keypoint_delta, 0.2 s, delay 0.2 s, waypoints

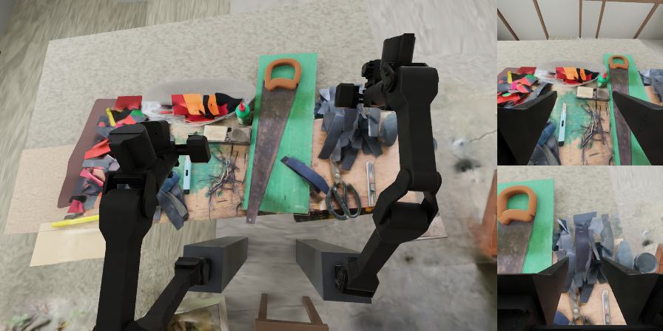R 278 606 356, 5 91 40, 99 0 -12, 51. L -227 494 219, 2 63 78, 100 -2 -1, 85. Camera 778, -10 96 27, 99 10 0

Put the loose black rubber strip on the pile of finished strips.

done
